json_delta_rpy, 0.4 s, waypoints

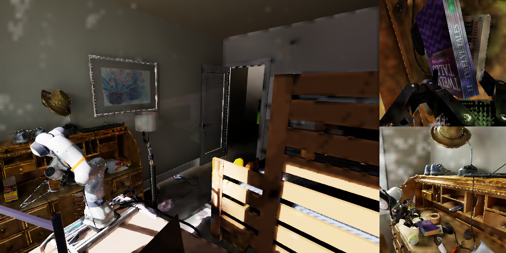R 649 -103 64, 59 -53 -61, -45 41 -79, 62. Camera -1104 565 919, 52 -83 -23, -85 -53 0

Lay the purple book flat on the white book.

{"arm": {"position": {"x": 0.4, "y": -1.1, "z": 3.4}, "rotation": {"roll": 0.4, "pitch": 0.5, "yaw": 0.1}}}
